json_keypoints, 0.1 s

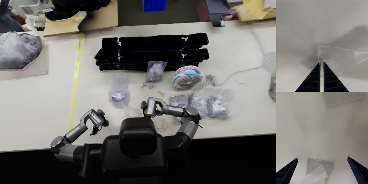R 283 -106 72, 1 0 -100, -98 18 -1, 102. L 253 264 17, 0 0 -100, 52 85 0, 8. Camera 20 -28 1292, 37 -2 -93, -6 -100 -1
{"right": {"points": [281.7, -106.7, 191.7, 343.1, -117.5, 72.4, 223.0, -95.5, 71.1]}, "left": {"points": [253.0, 263.8, 137.2, 260.5, 276.3, 17.2, 245.7, 252.3, 17.1]}}

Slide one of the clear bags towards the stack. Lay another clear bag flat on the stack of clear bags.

{"right": {"points": [256.2, -165.5, 191.0, 317.9, -172.1, 71.2, 195.3, -158.5, 70.8]}, "left": {"points": [252.9, 263.8, 137.1, 258.3, 272.7, 17.2, 247.9, 255.7, 17.1]}}
